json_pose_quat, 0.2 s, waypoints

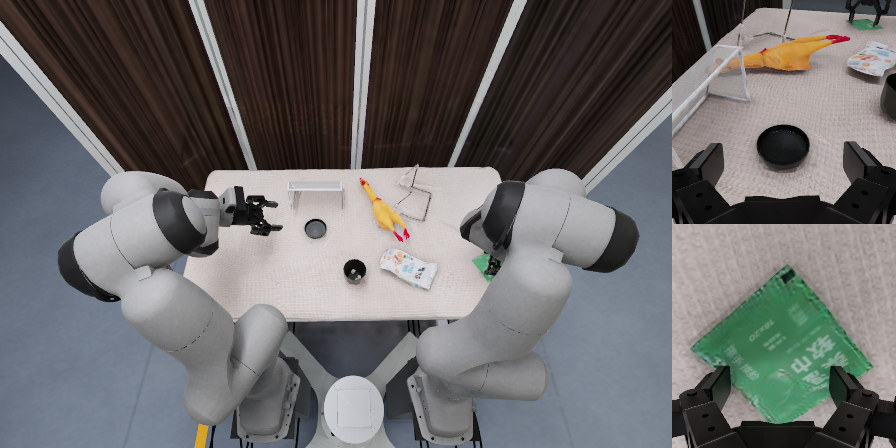R 383 -471 17, 0 0 -100, -98 22 0, 72. L 484 247 149, 23 -86 -46, -97 -26 1, 85. Camera -126 37 1099, 52 2 -85, 1 -100 -1
{"right": {"position": [0.383, -0.471, 0.017], "rotation": [0.002, 0.626, -0.780, -0.001], "gripper": 0.072}, "left": {"position": [0.484, 0.247, 0.149], "rotation": [0.317, 0.680, -0.519, 0.409], "gripper": 0.085}}

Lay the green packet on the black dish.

{"right": {"position": [0.370, -0.494, 0.014], "rotation": [0.002, 0.639, -0.769, -0.001]}, "left": {"rotation": [0.317, 0.681, -0.519, 0.409]}}
